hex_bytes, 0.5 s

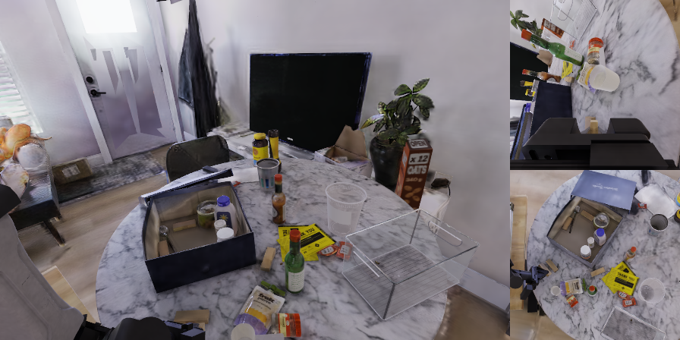R -159 517 305, 56 56 61, 1 73 -68, 12. Camera 554, -3 45 89, 100 6 0

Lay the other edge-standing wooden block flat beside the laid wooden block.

79A821878800800800FFF
